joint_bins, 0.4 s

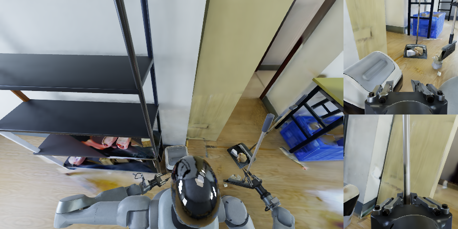R joints -135 65 88 111 51 26 -50, 241 -472 501, 94 32 -13, 35 -90 25, 12. L joints 41 -2 52 -129 -38 -17 -3, 261 88 364, 46 -79 -41, -86 -50 0, 38. Camera -49 64 1491, 65 -2 -76, -3 -100 -1

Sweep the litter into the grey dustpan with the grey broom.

129 139 134 123 133 131 102 0 128 128 128 128 128 128 128 102
